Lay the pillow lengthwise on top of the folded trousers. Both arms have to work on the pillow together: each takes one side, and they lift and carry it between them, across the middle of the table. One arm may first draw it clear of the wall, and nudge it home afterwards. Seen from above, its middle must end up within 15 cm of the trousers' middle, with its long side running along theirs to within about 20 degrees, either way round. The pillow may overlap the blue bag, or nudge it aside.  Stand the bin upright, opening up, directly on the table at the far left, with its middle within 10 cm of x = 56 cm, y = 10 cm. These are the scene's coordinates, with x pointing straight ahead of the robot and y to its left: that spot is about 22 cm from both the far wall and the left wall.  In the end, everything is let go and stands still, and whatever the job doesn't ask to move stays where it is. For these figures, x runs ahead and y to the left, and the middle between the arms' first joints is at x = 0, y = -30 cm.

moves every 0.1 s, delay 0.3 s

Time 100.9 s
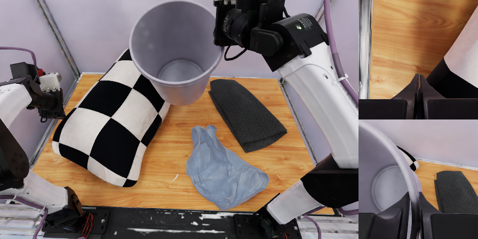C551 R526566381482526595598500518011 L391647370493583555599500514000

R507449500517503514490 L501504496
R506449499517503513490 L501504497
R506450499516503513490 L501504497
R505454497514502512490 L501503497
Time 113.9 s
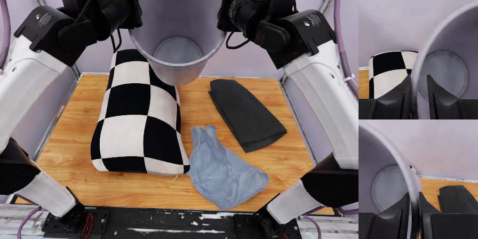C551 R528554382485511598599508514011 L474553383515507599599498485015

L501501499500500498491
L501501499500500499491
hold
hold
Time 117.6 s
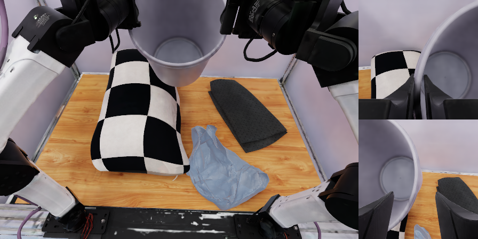C551 R531547362485511598599509515057 L473552383515507599599499485010

R502494498 L501506501
R502494498 L501505501
R502494499 L501505501
R501495499 L500504500
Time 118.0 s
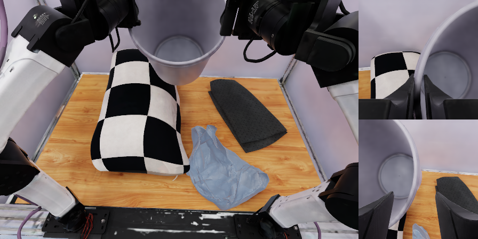C551 R531547362485511598599507514057 L473552383515506599599498485010

R500496500 L499503499
R500496500 L499502498
R500497500 L499502499
R500498500 L499501499
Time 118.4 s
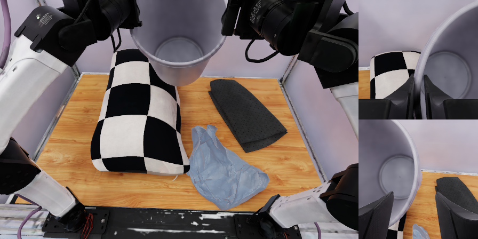C551 R532547361485511598599508514057 L474553384515507599599499485010

hold
hold
hold
hold
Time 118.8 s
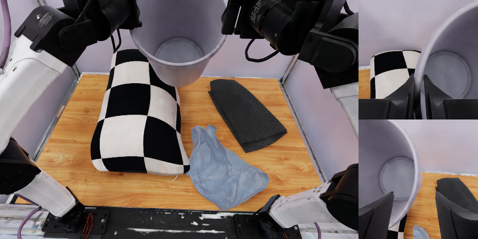C551 R532546362485510598599508514057 L474553384515508599599499485010

hold
hold
R500500500499500500460 L487498500501496499491
R500500500499500500460 L474497500501493498491
R500500500500500500460 L461496500501490498491
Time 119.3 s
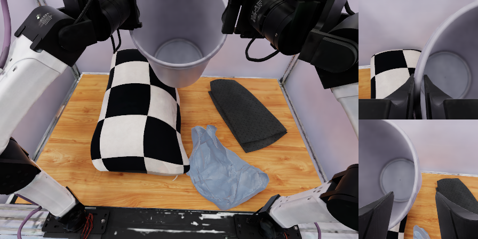C551 R532546361485509598599509514057 L474554384515508599599499485010

R500501500499500500482 L448496500501487498491
R499501501499500500488 L444495498501485498491
R502508502499499500500 L445496497501485498491
R503516504498498500500 L447499498500485498491
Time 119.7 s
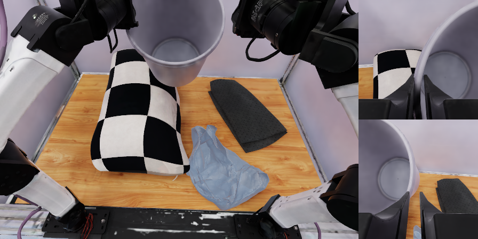C551 R532546361485509598599509514007 L469553384511508599599498489010

R504525506497496499500 L447503500499485498491
R502519505498496500500 L461506500498489499491
R501521506498494502500 L462507500498489499491
R500526507498492502500 L461507499498489499491
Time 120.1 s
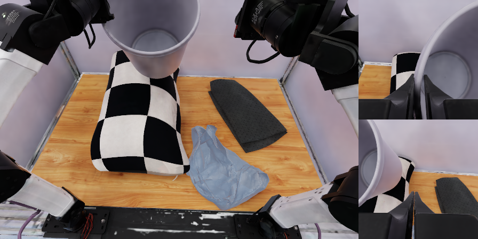C551 R533548362485511598599508514000 L453550384497505600600495503010

R503538510497492502500 L454506500499487499491
R499527507498492502500 L463506499499490500491
R492526509499490503500 L463505498499491500491
R488527512499489503500 L462505498499491499491
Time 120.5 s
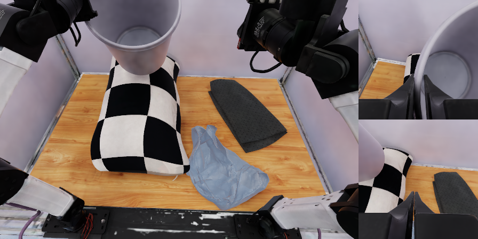C551 R537557364484515597599507515000 L441550385485506599599493515010

R488539515497488503500 L455506499499489499491
R490529512497491502500 L465507499499491499491
R485526511498489503500 L465508498499492500491
R482525512498488503500 L465508499499492500491
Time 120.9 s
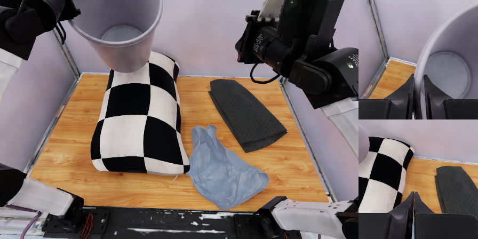C551 R538567366478520596598508520000 L428549386474506596596493526010

R481537516496488502500 L456508500499491499491
R486531513497491502500 L464505499500492500491
R482531515497490502500 L466506500500492500491
R480534517496489502500 L468508501500493500491
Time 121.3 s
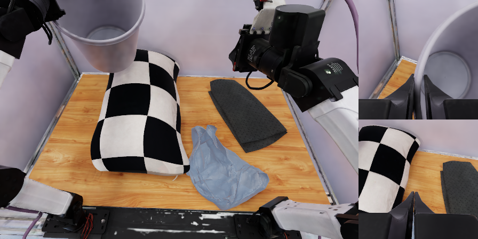C551 R536576369471524593596510527000 L416551386465507593593493536010

R479540520495488501500 L460507502501492500491
R482534516495490501500 L467505502502493500491
R482535515496490501500 L465505504502493499491
R481534515496489501500 L467507507502493499491
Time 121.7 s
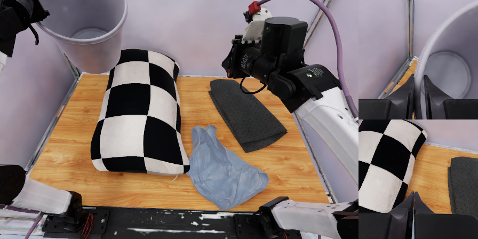C551 R532585373464528589593513533000 L405553386456509589589493545010

R480540518496489501500 L460511510501492499491
R484534515496491500500 L468511511501494499491
R484537514496490500500 L471522517498494498491
R484534513497489500500 L475531523496496496491
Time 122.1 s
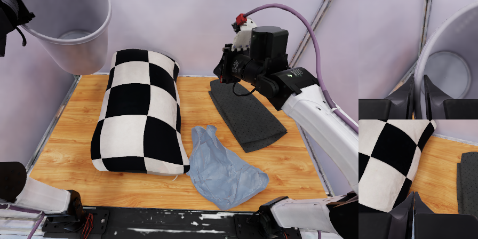C551 R528595377458533585591516539000 L393554385448509585585493553010

R483538516497488500500 L472537526495495494491
R486534512497490500500 L476531522496496495491
R487534511496490500500 L480535522495496495491
R487530509497491500500 L486537522495498494491
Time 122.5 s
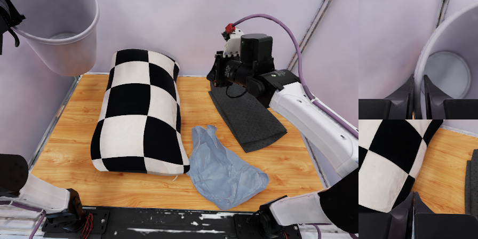C551 R524605382452537579588518544000 L384558387442511580580492559010

R486531512497490500500 L486542524494497493491
R489527509498492500500 L487537520495498494491
R490525508498492500500 L486541521493498493491
R491521507499492501500 L486543521493498493491
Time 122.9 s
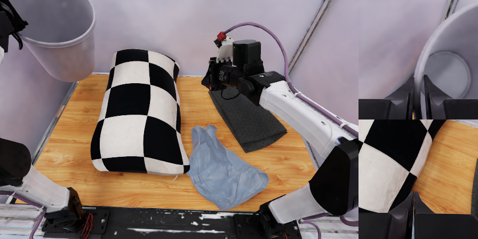C551 R521614385447541574585521549000 L378567392439519577577492563010

R490523508499492501500 L485546522492498492491
R492521506499493500500 L488538517493498493491
R493518505499494500500 L488538517493499493491
R494514503500494501500 L487536515493499492491
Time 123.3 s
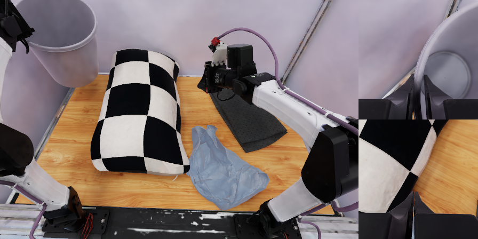C551 R518620388443544570582522552000 L375577398439527574575491565010

R494514504500494501500 L485537517493499491491
R495513504500495501500 L487528513495499493491
R496511502500495500500 L487532513493499493491
R497507501500496500500 L487535512492500492491
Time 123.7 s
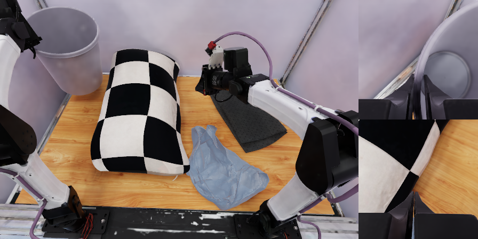C551 R516624390441545567580524555000 L372589404440537571574492567010

R498504501501496500500 L486536515492501492491
R498504501501497500500 L485539515492500491491
R498504501501497500500 L487539511491500492491
R499503501 L490535508492501492491
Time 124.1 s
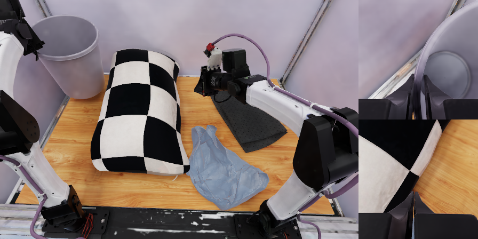C551 R516627390440546566580524556000 L368598409441544568572491568010

R499502500 L495523503494501494491
L496518501495501495491
R500502499 L496515501496501495491
R500503499 L495515502496501495491
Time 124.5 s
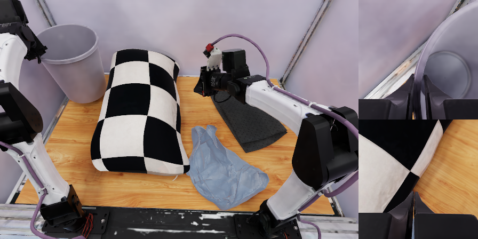C551 R515627390439546565578524557000 L364608414444552565571491570010

R501503499 L494518501495501495491
R501503499 L495519499494501496491
R501504499 L496520498494501496491
R501504498 L497518498494501496491
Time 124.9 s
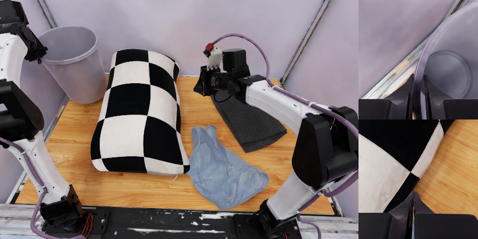C551 R515627391438545565578523558000 L363610415445553564571489569010

R501503499 L497517499495501496491
L497514499495501496491
L497513497496501497491
L498510496496501497491
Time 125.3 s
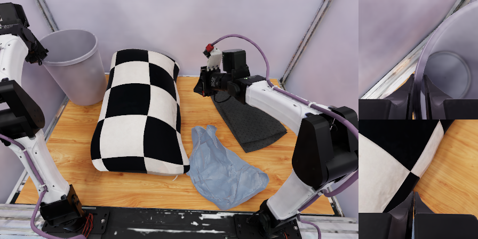C551 R515627390438545564578523558000 L361613416446556563571490570010

L499510495496501497491
L500510495496501497491
L500510495496501497491
L500509495496500498491
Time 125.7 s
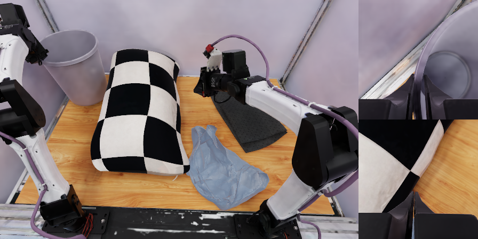C551 R515628390438545564578524558000 L361615417447557563571490570010

L500507496497500498491
L500504498
L500503499
L501503499
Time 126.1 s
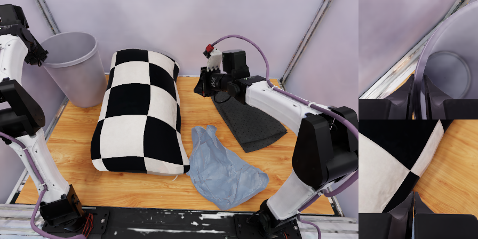C551 R515628390438545564578524558000 L361616416448559562571490570010

L501503499
L501503499
L501503499
L501503499
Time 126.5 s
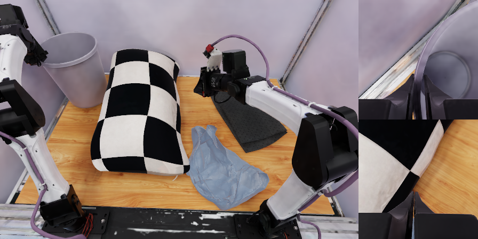C551 R515628390438545564578524558000 L361616416448560561571490570010

L501503499
L501502499
L501503499
L501502499
L501503499
L501502499
L501502499
L501502499
L501502499
L501502499
L500502499
L501502499499500500540
L501502499499500500540
L500502499499500501540
L499502498498501502540
L499502498498501502537
L499502498498501502524
L499502498
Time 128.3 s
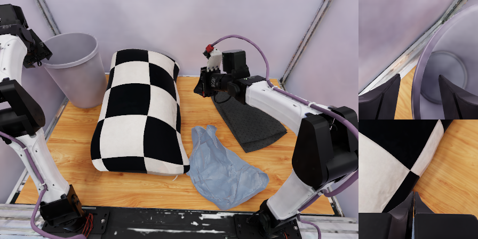C551 R515628390438546564578524558000 L361616417449560562570487570057

L499500498
L499499499
L499496499
L499495499
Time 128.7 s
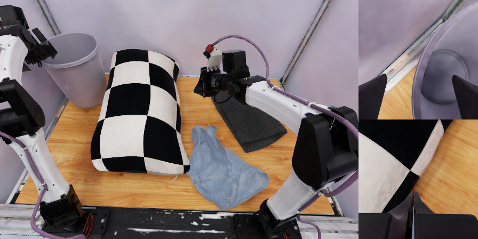C551 R515628390438546564578524558000 L361617416449561561571488570087

L499496499
L504487494
L508478489
L514467482
